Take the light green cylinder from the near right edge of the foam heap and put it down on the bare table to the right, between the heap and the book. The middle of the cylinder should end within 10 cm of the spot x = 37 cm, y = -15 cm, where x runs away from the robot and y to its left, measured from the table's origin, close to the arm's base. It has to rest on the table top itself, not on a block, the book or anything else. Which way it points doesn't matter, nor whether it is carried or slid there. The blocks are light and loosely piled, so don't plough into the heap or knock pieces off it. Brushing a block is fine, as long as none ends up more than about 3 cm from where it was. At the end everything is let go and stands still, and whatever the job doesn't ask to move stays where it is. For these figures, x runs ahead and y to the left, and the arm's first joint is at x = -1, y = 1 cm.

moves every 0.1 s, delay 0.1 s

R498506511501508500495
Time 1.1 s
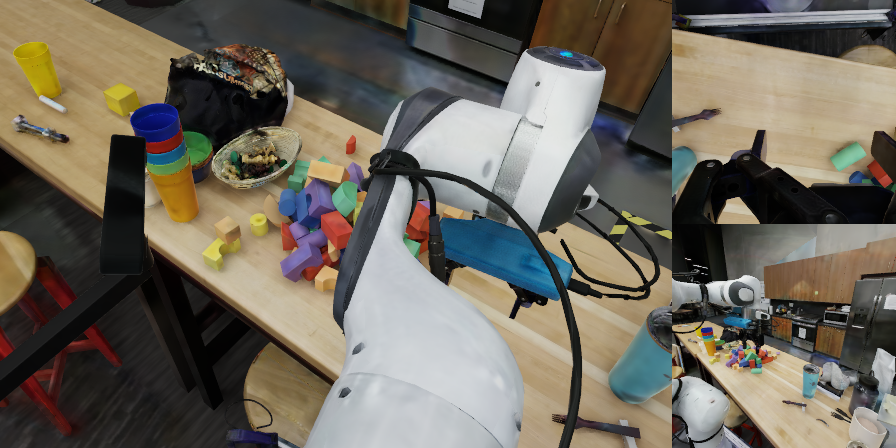C547 R545651350494599490413500550088e494599253

R497513523503516499495
R495521535504520499490
R493526542504522500494
R493527541503520501495
R494528541503521501494
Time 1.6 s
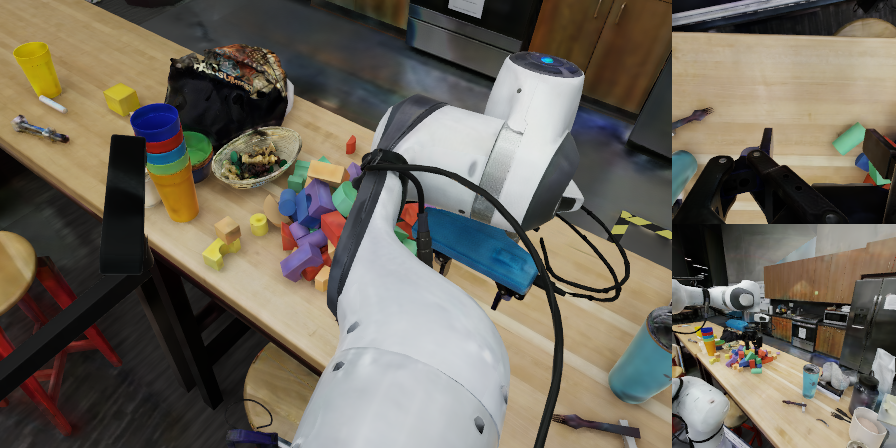C547 R543656359495600495423500563077e494598256

R494528541503521501495
R494527539504520501494
R494529539504520501495
R494530538504521501494
R495530536504520501495
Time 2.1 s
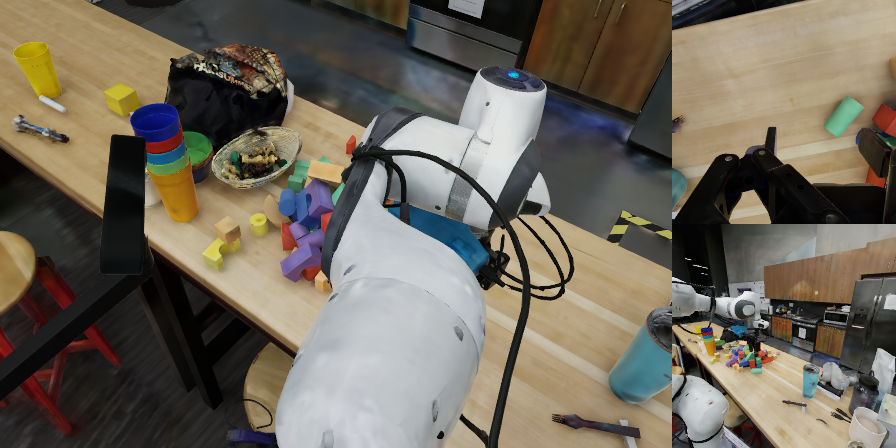C547 R541666374496600499439498579069e494593264

R495532535504520501495
R495534535504521501495
R496534532504520501495
R496536529504520502494
R497535526504519502494
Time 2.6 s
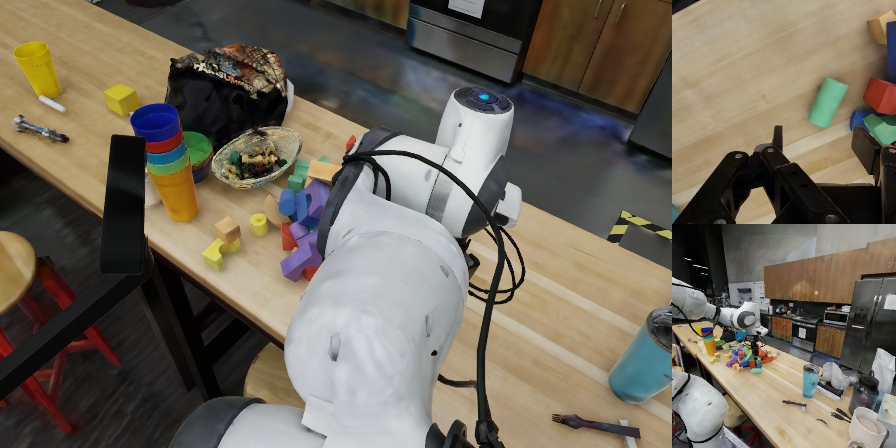C547 R539679386497600504458495591061e496590273

R498533522504518501495
R498528518504516501500
R498523513503514501495
R499518509503513501495
R499515507503512501495
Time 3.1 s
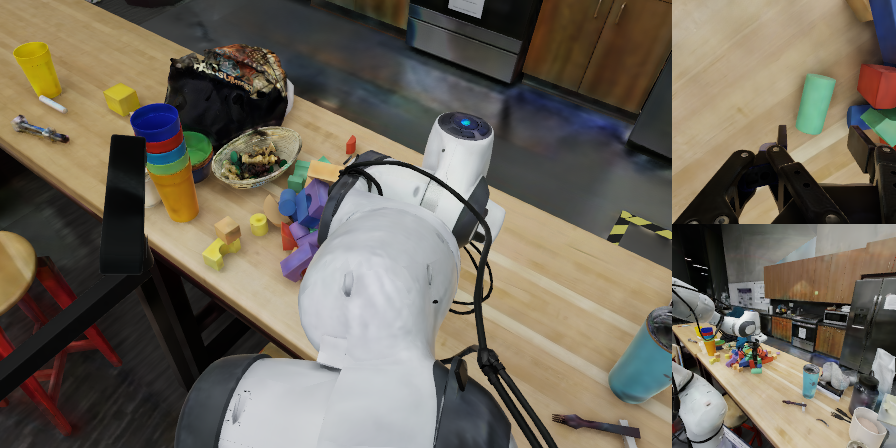C547 R537690392498600508474492596053e498588281

R500512506503511501500
R499511505503510501500
R499510505503509501500
R499510505503509501500
R500511505503509501500
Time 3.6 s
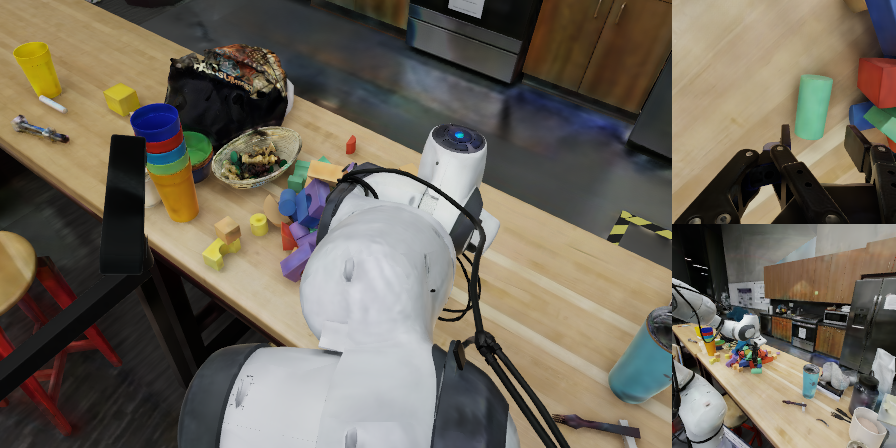C547 R537695394499600510483490598050e498588283

R500508504502507501500
R500505504502505501500
R500502503502504501500
R500501503502504501500
R500501503502504501500
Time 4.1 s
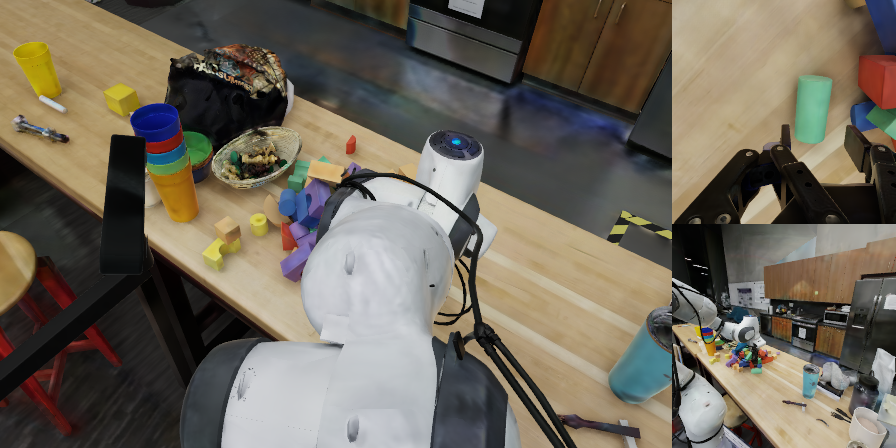C547 R537697394500599510486490599050e498588284

R500501503502504501500
R500501502501503501500
hold
hold
hold
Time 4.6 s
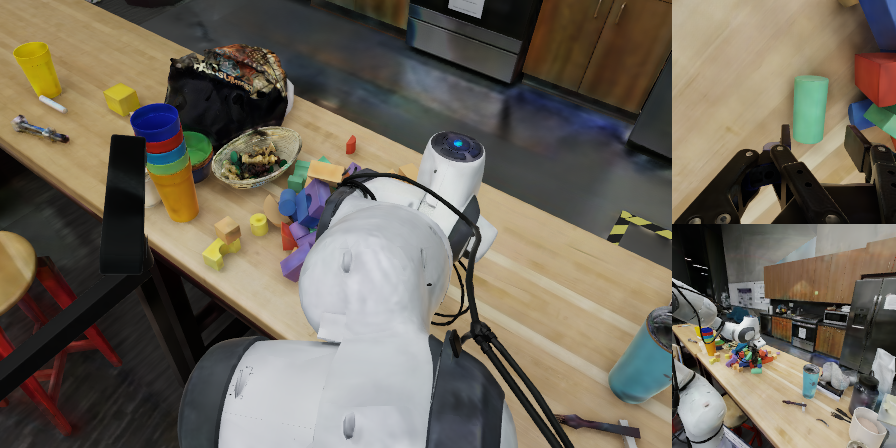C547 R537697395499599512490488599050e498588284

hold
R499515501
R498530502
R498529501
R498536502
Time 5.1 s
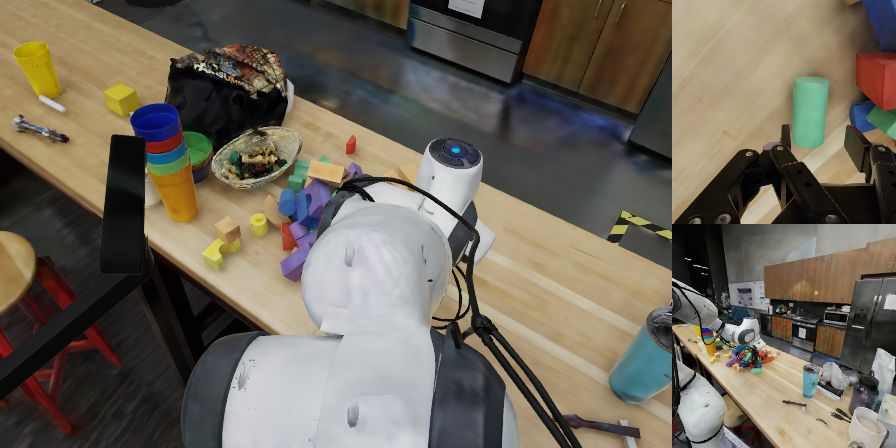C547 R537701395500599512490488599050e499587286

R499539504
R500534505
R500529504
R500518503499499501460
R500508502500499500460
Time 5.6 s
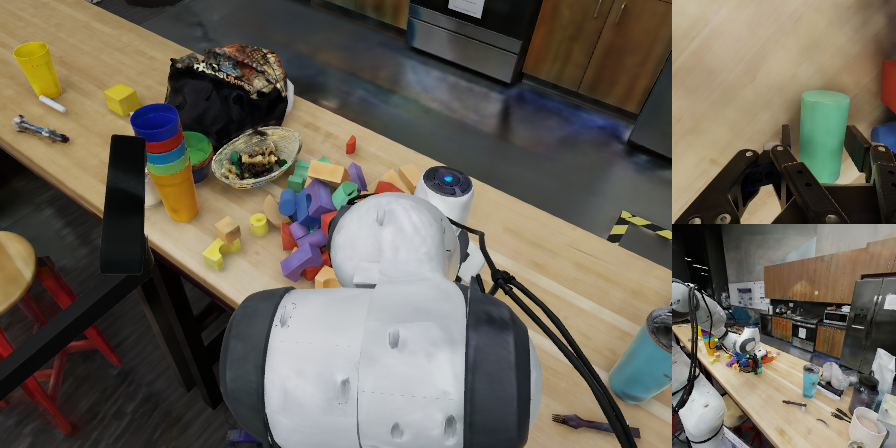C547 R537713396499599512491488599049e504586294

R500501501500499500460
R500498501500499499465
R500498500500499499467
R500498500500499499467
R500498500500499499468
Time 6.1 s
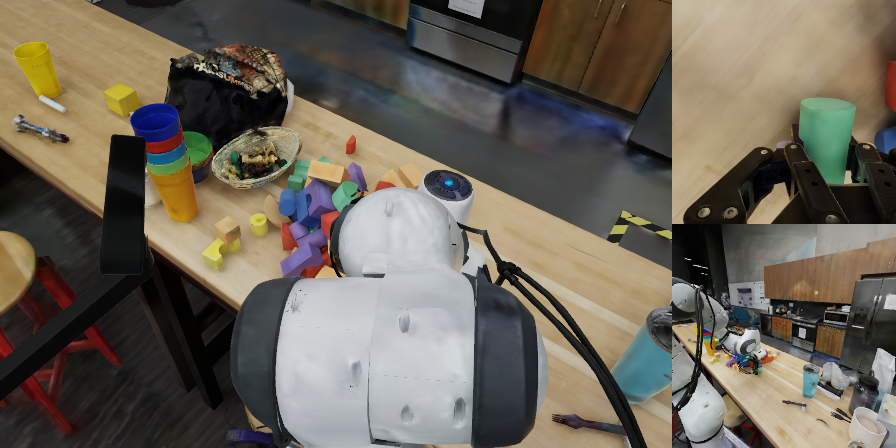C547 R537715397499599512491488599033e505586296

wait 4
R502485498
R502472496
R506459491
R509449486
R508458487
R504472489
R501487492
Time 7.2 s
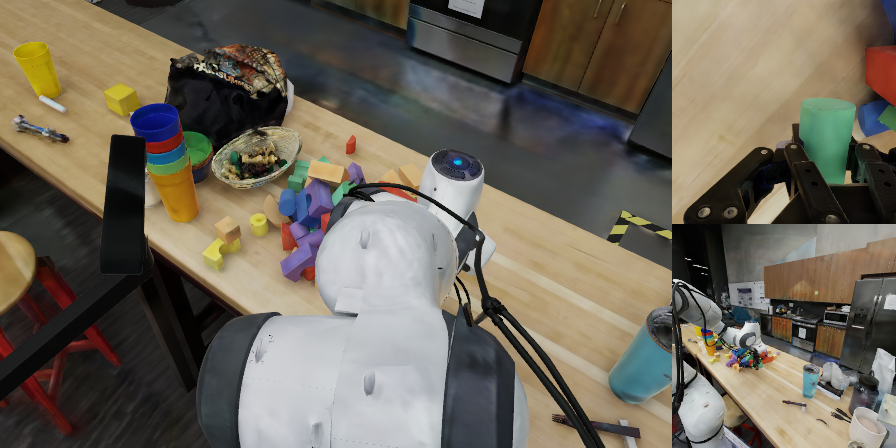C547 R539703395500599513492487599033e500587288

R499496494498497501490
R499500494498497502490
R499500494498497502490
R500499496
R499499498
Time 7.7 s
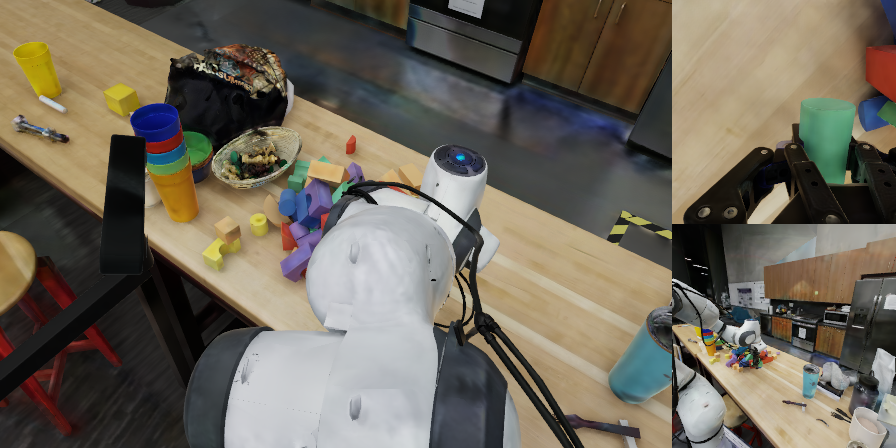C547 R539701394500599512490488599033e498587286

R498498500
R498498501
R498498502
R499498502
hold
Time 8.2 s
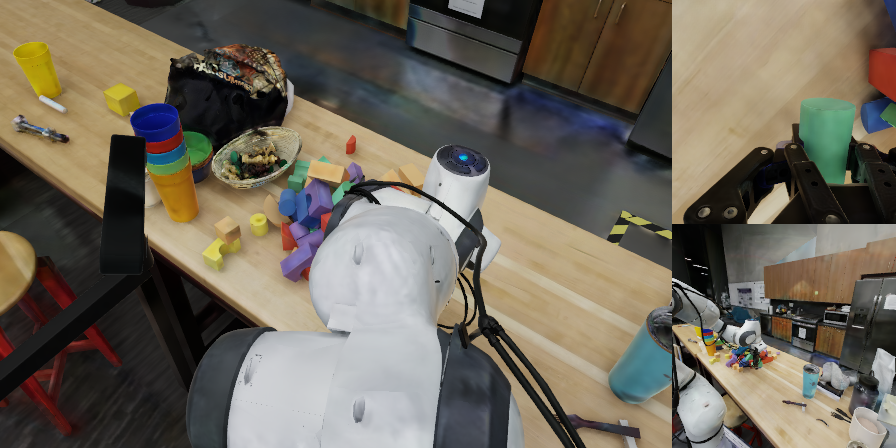C547 R539701393499599512489488599033e499587286

hold
hold
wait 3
R513499491
R525497483
R524497484
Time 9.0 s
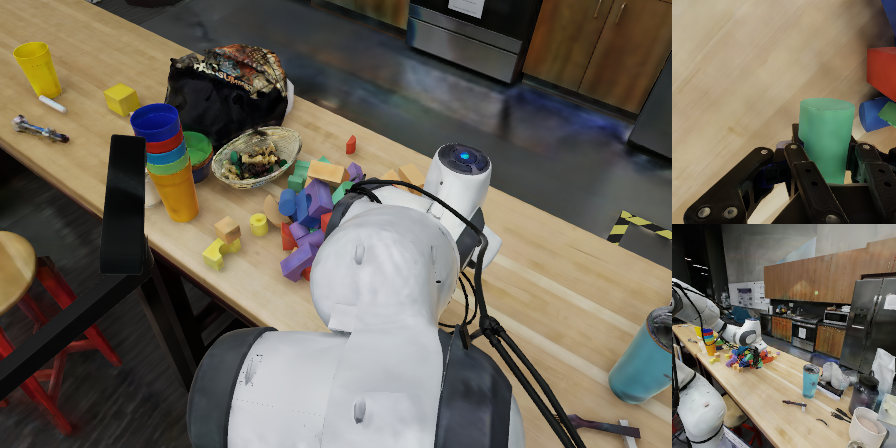C547 R540701393498599512490488599033e499587285

R531497478
R536498474
R541498469
R533500473
R533501471
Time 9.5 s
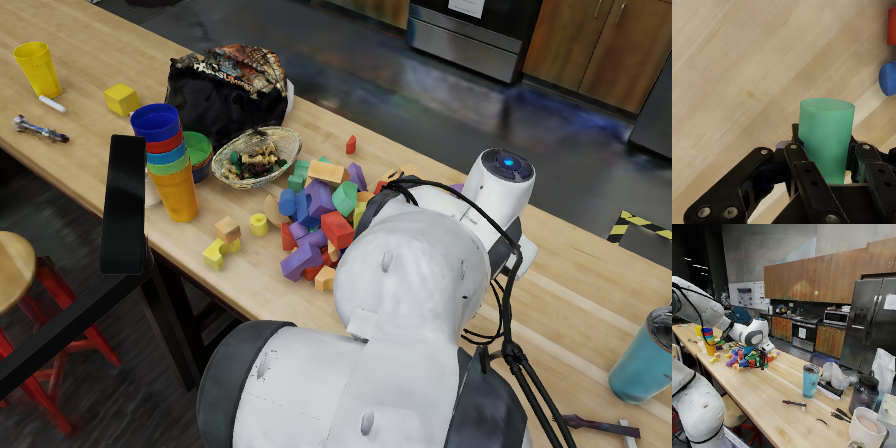C547 R552699388496599512490487599033e500587284

R534502470499500497490
R539502467499500497490
R531502472
R532504472
R533506471
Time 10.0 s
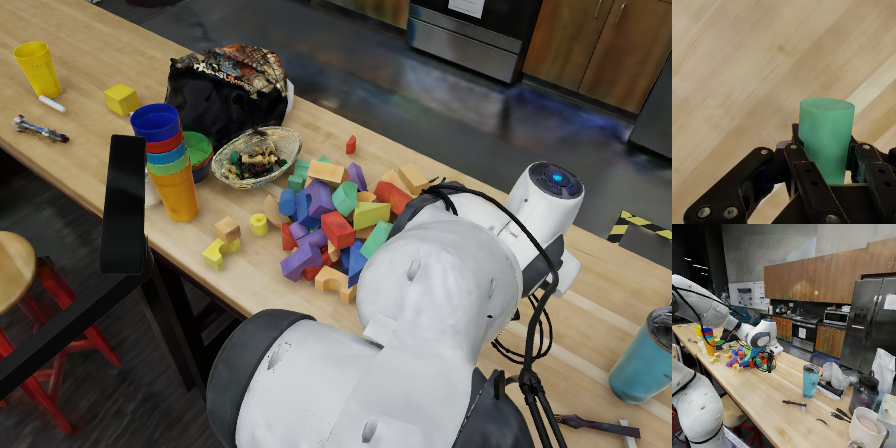C547 R564698381497599513491487599033e501587284

R538507468
R530507473
R530515475
R529521477
R530526478
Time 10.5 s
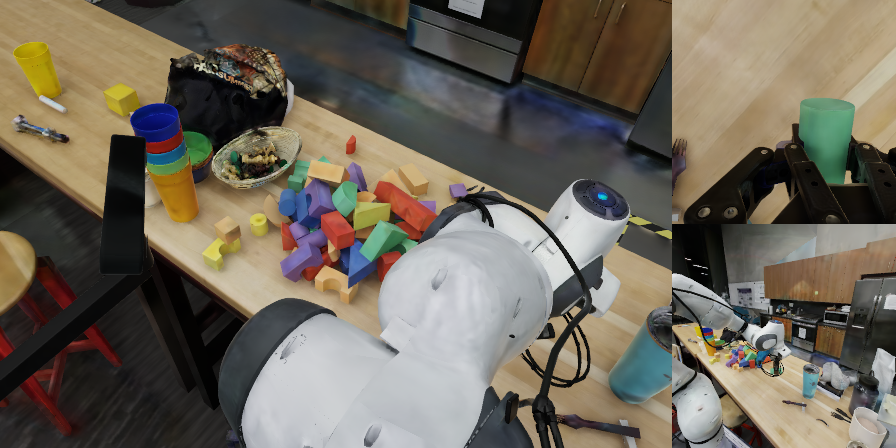C547 R575698372497599513491487599033e502587284

R530527481
R524529487
R517530492
R512529495
R509526496
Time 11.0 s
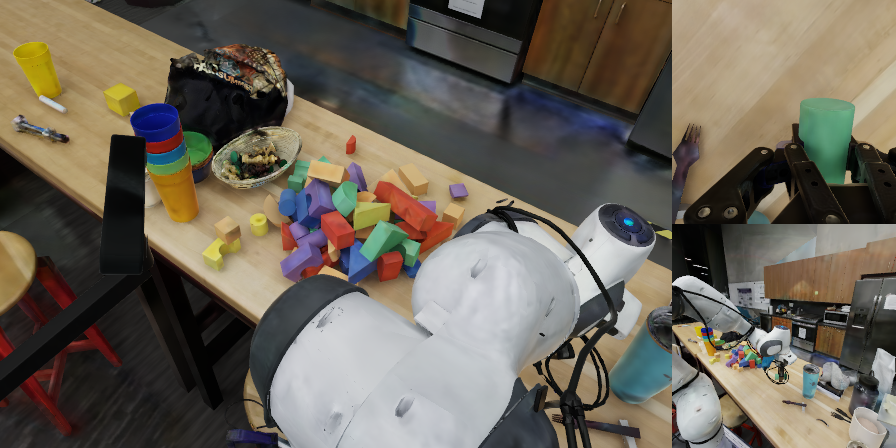C547 R582705368497599513491487599033e506586287

R508523496
R508521496
R507520496
R507520496
R507519496
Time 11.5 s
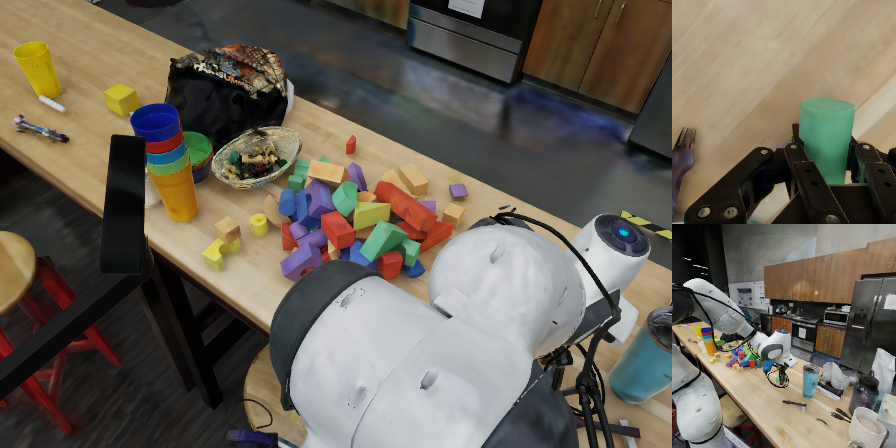C547 R583709367497599512491488599033e509585290

R506516496
R506514497
R505512497
R505511497
R505510497
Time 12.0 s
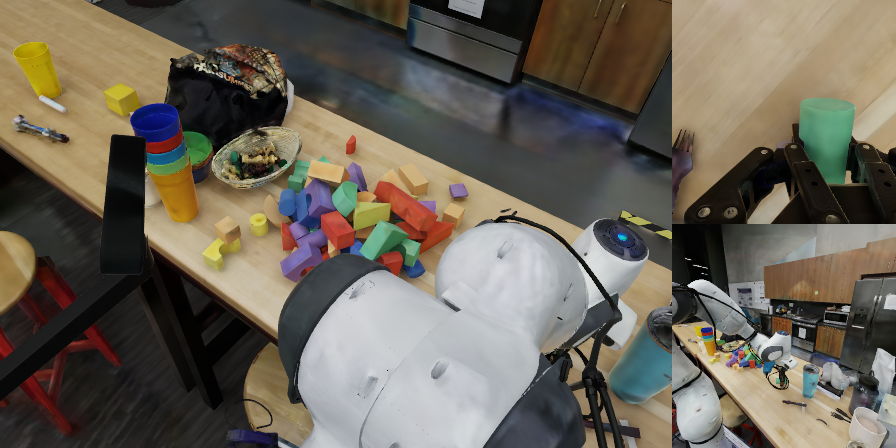C547 R584711367497599512491488599033e511585291

R505510497
R504510497
R503507497
R502504499
hold
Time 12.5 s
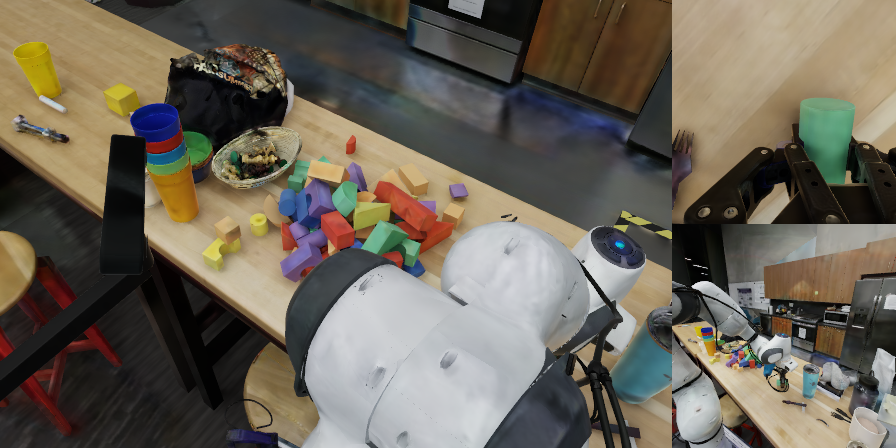C547 R585714366499599512490488599033e512585292

hold
R500497501
R500497501
R500497500
R500497500
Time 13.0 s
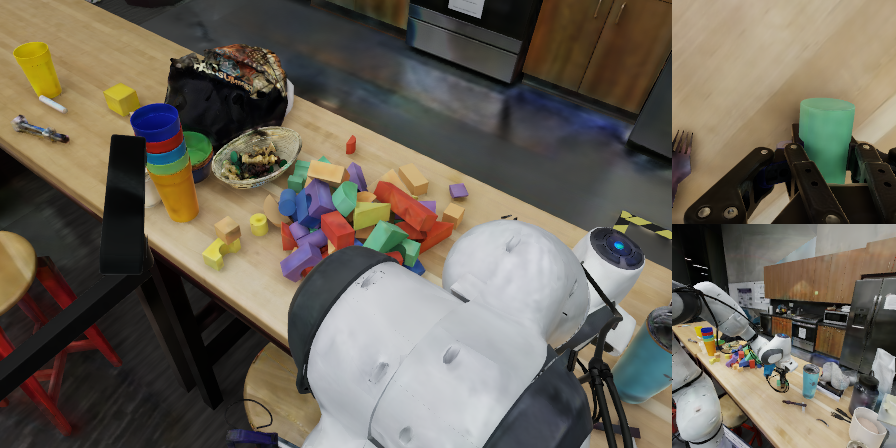C547 R585714366499599512490488599033e512585293

R500497500
R500497500
R500497500
R500497500
R500498500500500500529
R500498500500500500529
R499498500500500500529
R499499499500500500520
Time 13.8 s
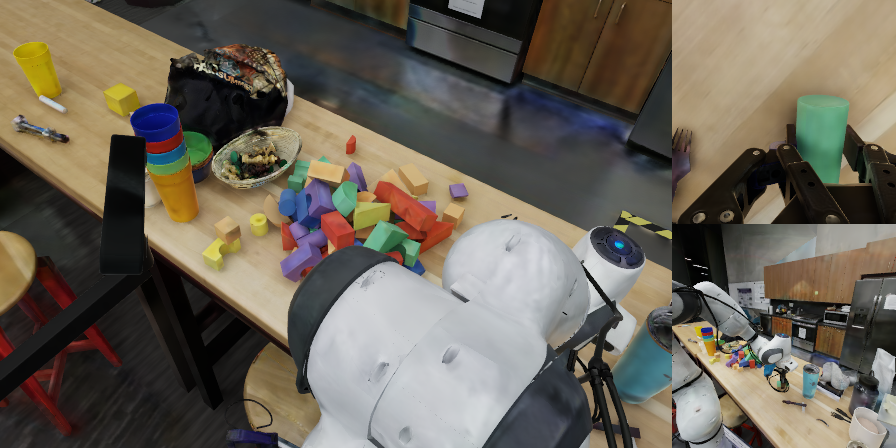C547 R585714367499599512490488599048e512585293

R499499499500500500507
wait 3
R498500499
R498500499
R498500499
hold
R499485499500500500513
R499471499500500500513
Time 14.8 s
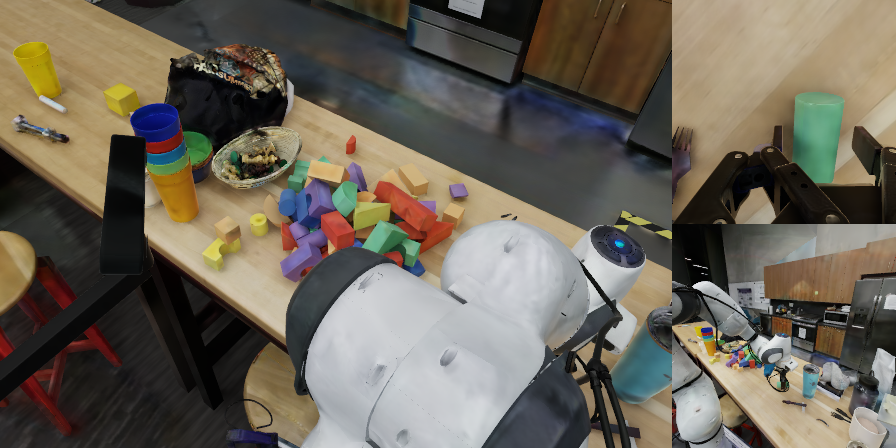C547 R585713366499599512489488599063e511585292

R500448500500501500525
R501431501501501500513
R502428502501502499512
R502431502
R502456502
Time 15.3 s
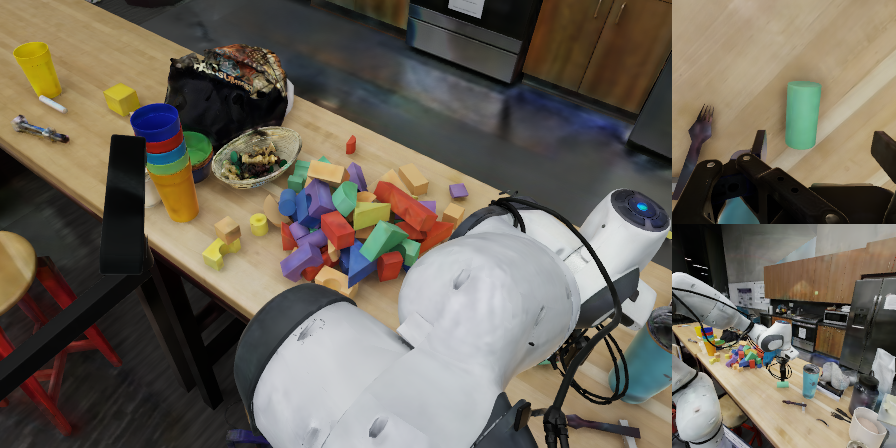C547 R584695366499599511488488599088e502587285

R503478503
R504495504
R504503504
R504504504
R504504505
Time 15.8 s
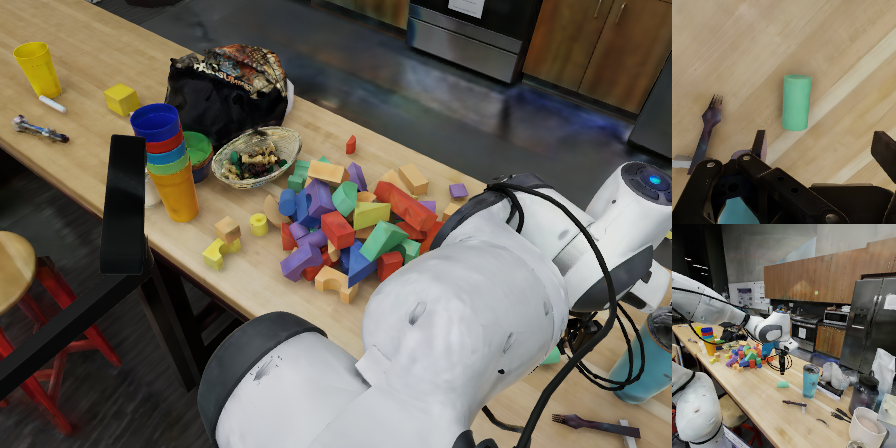C547 R584685365500599512489488599088e497588280

R504504505
R504503505
R505502505
R504500505
R503500504
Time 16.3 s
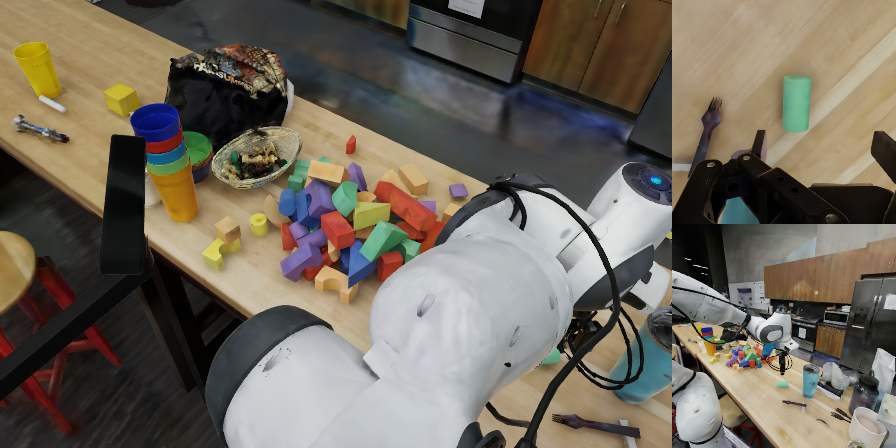C547 R584686366499599512490488599088e498588281

R502499502
hold
hold
hold
hold
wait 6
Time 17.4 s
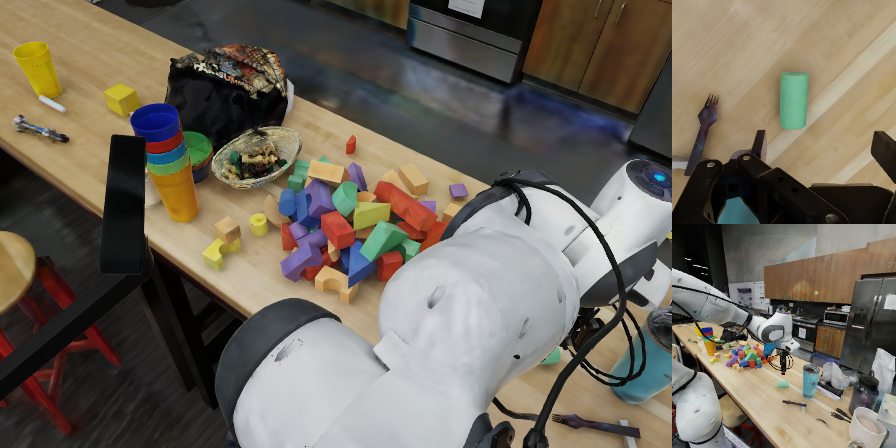C547 R585686367499599512490488599088e500587282

hold
R498500499
R498500499
R498500499
R499500499
R499500498
R499500498
R499500498
R499501498
R499501499
hold
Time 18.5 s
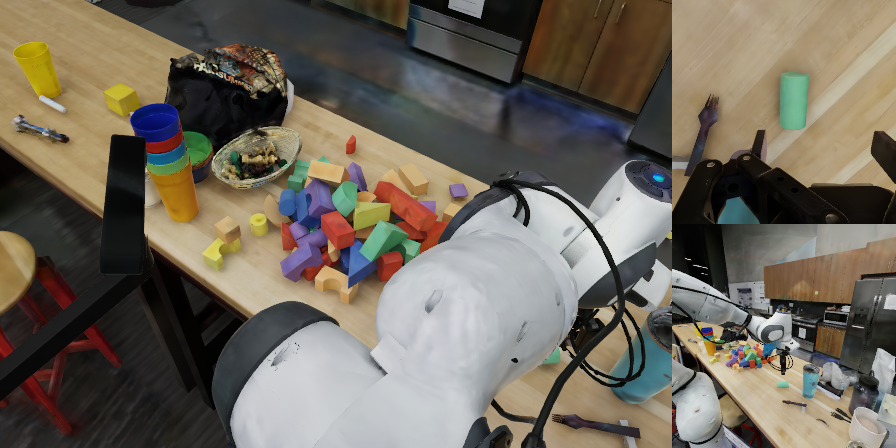C547 R585686366499599512490488599088e499588282

done
